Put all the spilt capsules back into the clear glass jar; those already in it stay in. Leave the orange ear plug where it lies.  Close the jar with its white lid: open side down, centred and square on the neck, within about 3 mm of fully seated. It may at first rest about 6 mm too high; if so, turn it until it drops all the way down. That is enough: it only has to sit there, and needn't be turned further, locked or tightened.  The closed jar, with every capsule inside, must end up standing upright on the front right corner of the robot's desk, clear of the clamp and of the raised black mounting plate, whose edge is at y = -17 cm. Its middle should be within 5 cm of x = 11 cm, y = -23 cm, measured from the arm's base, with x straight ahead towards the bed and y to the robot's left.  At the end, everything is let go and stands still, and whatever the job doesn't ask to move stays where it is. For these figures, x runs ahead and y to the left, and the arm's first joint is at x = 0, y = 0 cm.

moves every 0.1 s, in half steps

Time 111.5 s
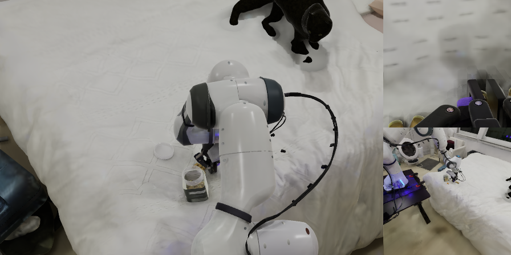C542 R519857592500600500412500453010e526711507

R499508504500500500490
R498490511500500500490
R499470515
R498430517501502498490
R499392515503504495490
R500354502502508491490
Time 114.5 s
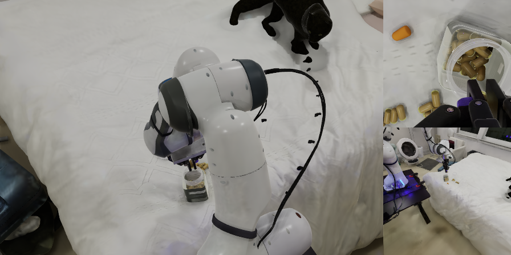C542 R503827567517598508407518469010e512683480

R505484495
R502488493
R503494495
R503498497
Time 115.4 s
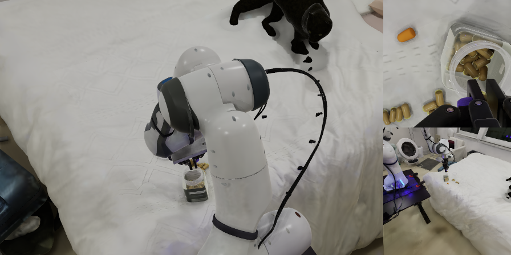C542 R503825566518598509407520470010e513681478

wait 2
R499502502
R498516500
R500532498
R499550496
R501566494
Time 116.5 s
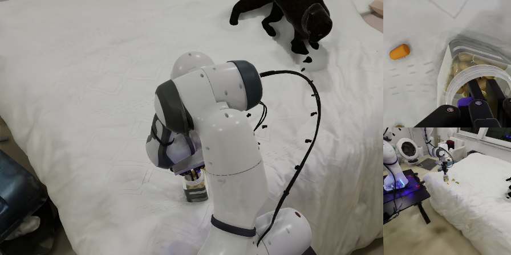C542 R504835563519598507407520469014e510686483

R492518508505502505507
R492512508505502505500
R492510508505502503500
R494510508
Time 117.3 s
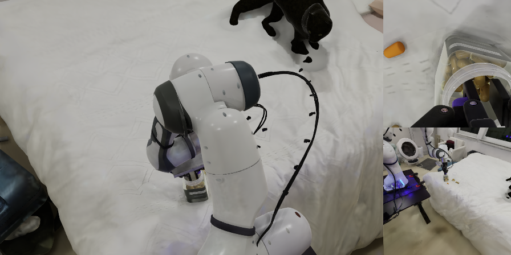C542 R504837564518598509407520471016e509687484

hold
R499480504
R498460507
R496424511
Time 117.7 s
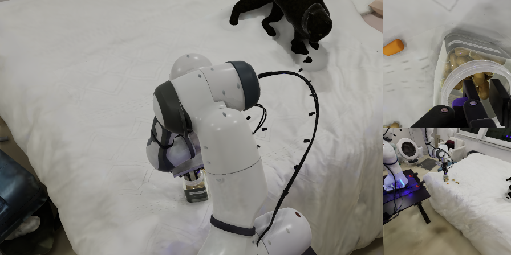C542 R503836565518598510406520471016e510687484

R499392513
R510402533493504504510
R519426553485506508510
R524456556484506510507
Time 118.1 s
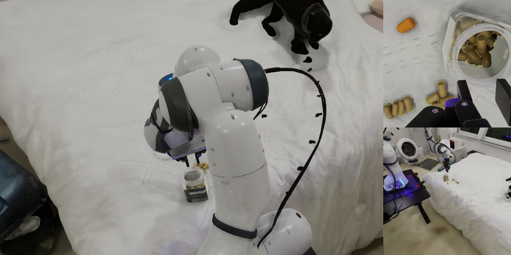C542 R503824571516598508405518474027e513683481

R526494566480508513500
R523524571479510515500
R519546580475510516500
R511542563480506513500
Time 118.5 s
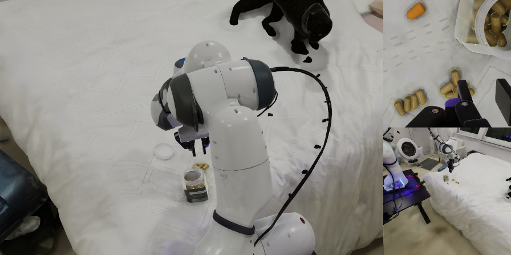C542 R508825581510600500403510480027e517688488

R506554560480506513500
R501562557479508515500
R502568559478510518500
R502556551483506514500
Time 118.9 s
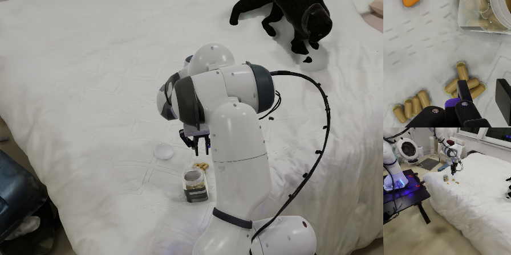C542 R511833588504600492401503486027e519698497

R501554547485504514500
R497550538485504514500
R493544532485504514500
R493538530487502513500
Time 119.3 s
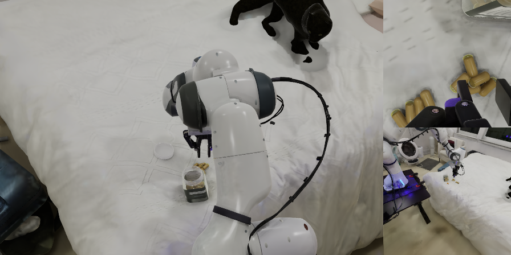C542 R512840593500599487401498490027e521707504

R494532526489500513500
R493522520490500511500
R492518516492500510500
R491514514492498510500
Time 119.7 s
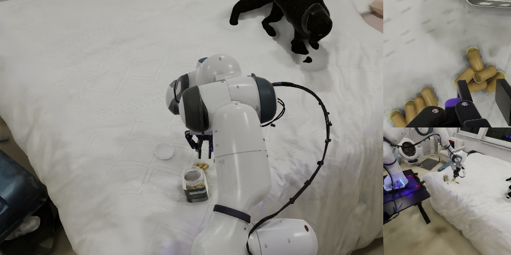C542 R513845596497599485400496492027e522713507

R493514512492498510500
R493514512492498510500
R495514512492498510500
R494510508492498508500
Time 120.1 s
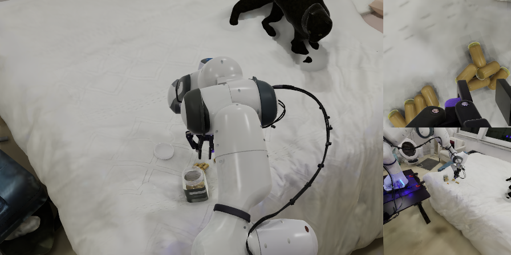C542 R513847597495599483400494494027e523716508

R491506504494498508500
R490500502494496508500
R490498500496496507500
R490496500496496507500
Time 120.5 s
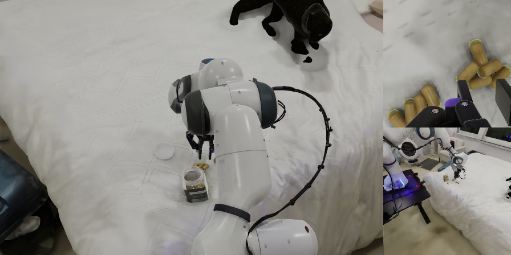C542 R513848598495598483400494494027e523718509

R491496498496496507500
R494496499495496505500
hold
hold
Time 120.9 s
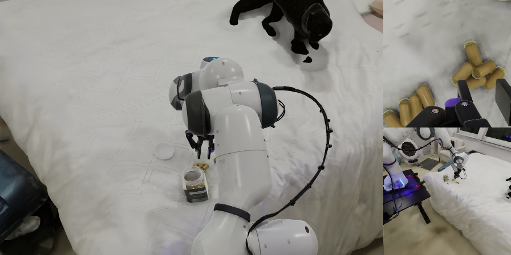C542 R512847598492598480401491492027e524718510

hold
hold
hold
hold
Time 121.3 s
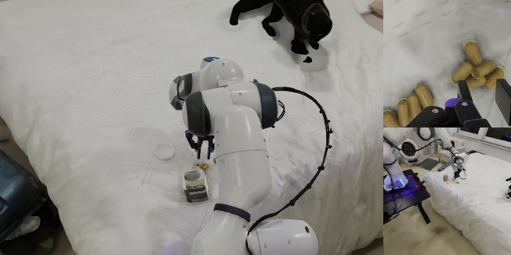C542 R512847598492598480401490492027e524719510

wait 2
R501506485500496502500
R499514471500490502500
R500524457503486503500
R500534447503484503500
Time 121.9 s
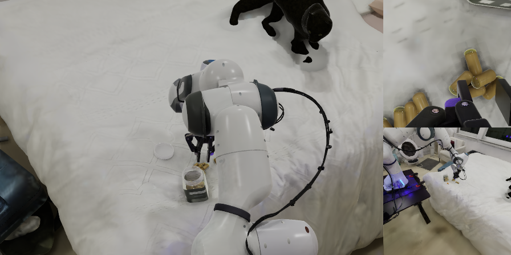C542 R511849596492597479401489489027e524719510

R500534449505488503500
R501528452504492501500
R502512467
R503498479
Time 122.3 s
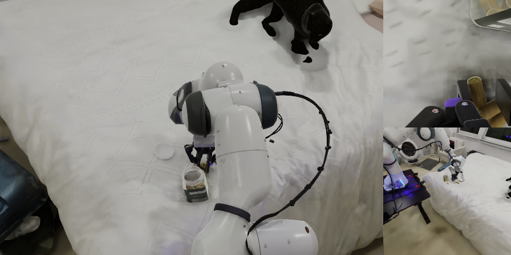C542 R511856590491597478402488484027e524719510

R505490486
R504486489
R504486489
R504488489
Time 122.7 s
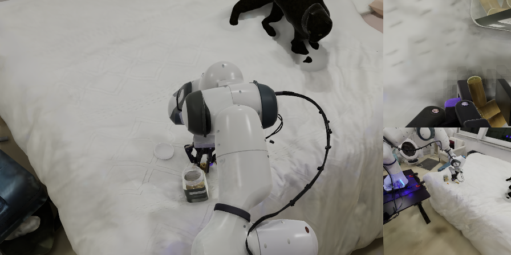C542 R511855590491598480402488483027e524718509

R505490485
R504496483
R504508483
R503518487
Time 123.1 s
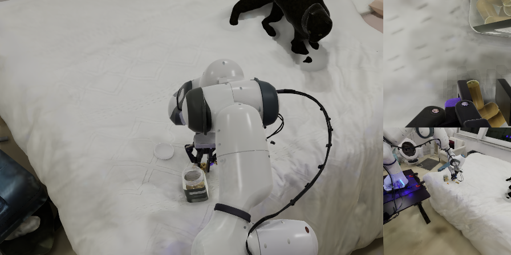C542 R511854589492598481402488483027e524715508

R502524491
R501526496
R502524500
R501522504
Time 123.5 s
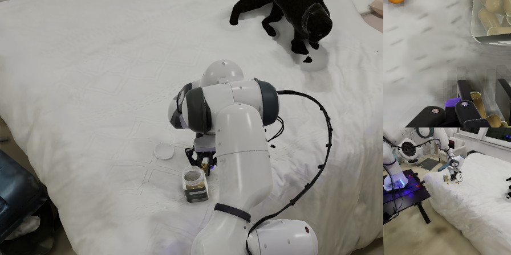C542 R511856587492598480402488483027e524715508

R501520506500500500473
R502518508500500500473
R500518508500500500477
R500518508500500500488
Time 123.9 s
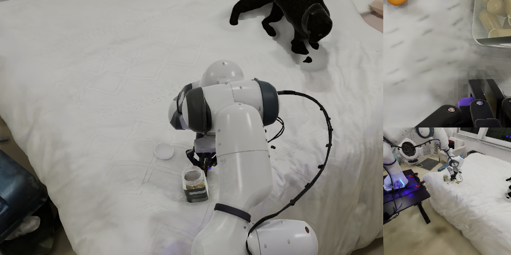C542 R511856586492598481402488483008e524715508

R500518508500500500492
R500518508500500500492
R499498513500500500492
R498476517
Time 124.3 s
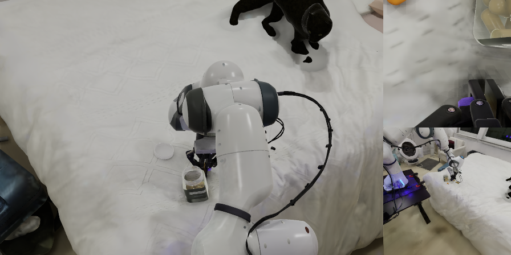C542 R511857587492598481402488483008e524715508

R498436519503506495492
R500400516506514492492
R501362504513524485492
R504336489515532478492
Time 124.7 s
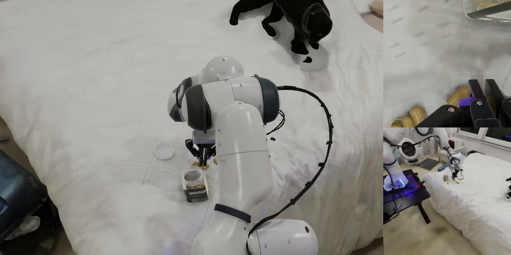C542 R511846592493599487401491488008e523710505

R499338461519538475492
R496350441522542472492
R487392413523542474492
R483428393521540474492
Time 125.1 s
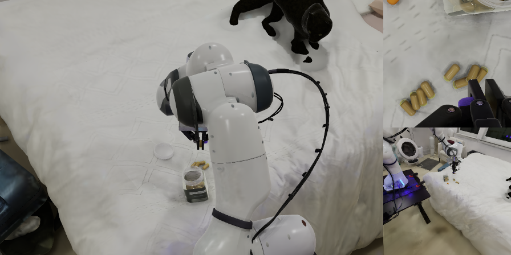C542 R509827589503600498400503506008e517694494

R484458397516532480492
R485478403513528485492
R491486418512524489492
R496488431512520489492
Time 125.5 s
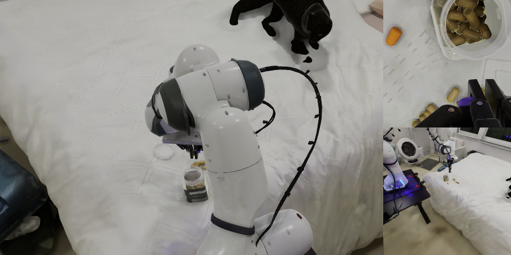C542 R504826577511599504402510518008e511687485

R498486441510518491492
R498484449508514492492
R498482459507512494492
R500482467505510497492
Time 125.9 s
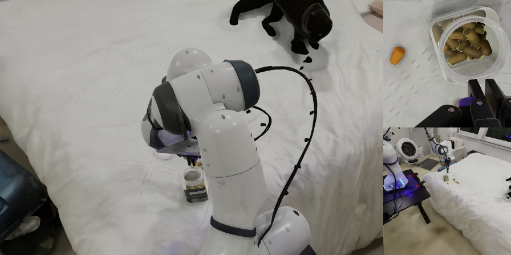C542 R503827572514599507404513523008e509685482

R501482471505510497492
R501482471505510497492
R501482471505510495492
R499482469505510495492
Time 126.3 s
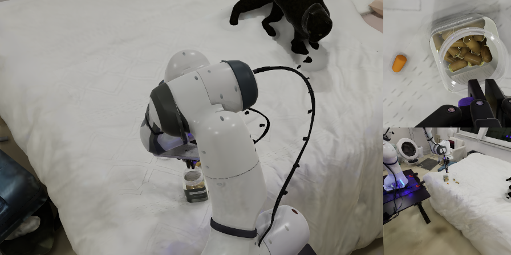C542 R502828569516598508404514526008e507685480

R500482475505508497492
R502480481504506499492
R507480486502506500492
R508478490
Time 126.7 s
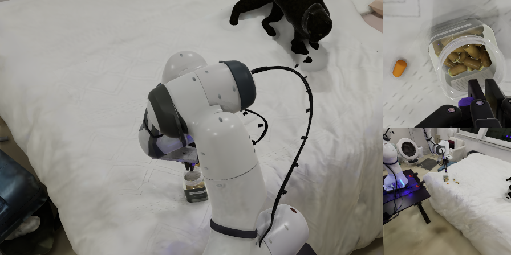C542 R501828568517598509405514527008e507684479

R508480490
R506480490
R505482488
R502486489
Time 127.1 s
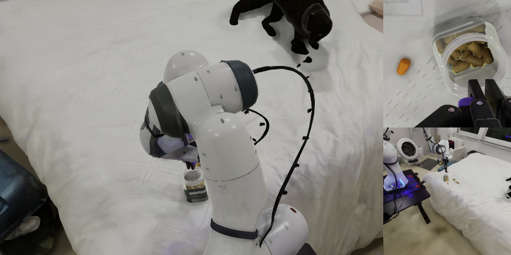C542 R502826567517598509405514529008e507683478

R500492492
R501498496
hold
hold
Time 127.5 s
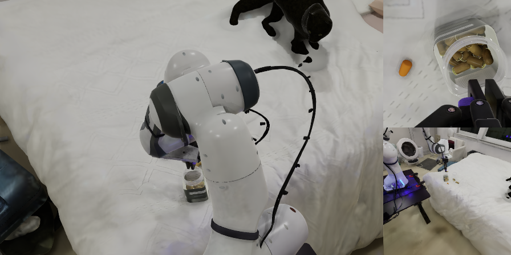C542 R502825566517598509405513530008e508682477

hold
hold
hold
R499502504
